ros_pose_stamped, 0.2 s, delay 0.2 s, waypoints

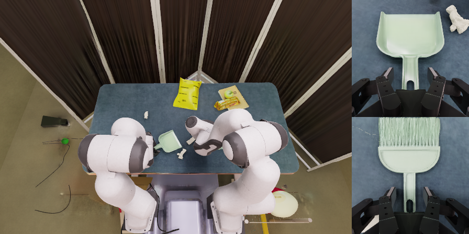R 384 -140 24, 4 -34 -94, -99 -12 0, 48. L 329 182 36, 24 -44 -87, -88 -48 0, 60. Camera -91 31 1247, 47 2 -88, 3 -100 -1
right_pose: {position: {x: 0.3839, y: -0.1404, z: 0.0235}, orientation: {x: 0.736, y: -0.654, z: 0.130, w: 0.115}}
right_gripper: {position: 0.0475}
left_pose: {position: {x: 0.3289, y: 0.1822, z: 0.0358}, orientation: {x: 0.831, y: -0.491, z: 0.223, w: 0.133}}
left_gripper: {position: 0.0596}

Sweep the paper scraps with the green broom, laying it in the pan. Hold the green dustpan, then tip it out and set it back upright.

right_pose: {position: {x: 0.3836, y: -0.1401, z: 0.0226}, orientation: {x: 0.733, y: -0.659, z: 0.126, w: 0.112}}
right_gripper: {position: 0.0438}
left_pose: {position: {x: 0.3290, y: 0.1828, z: 0.0370}, orientation: {x: 0.829, y: -0.496, z: 0.221, w: 0.132}}
left_gripper: {position: 0.0558}
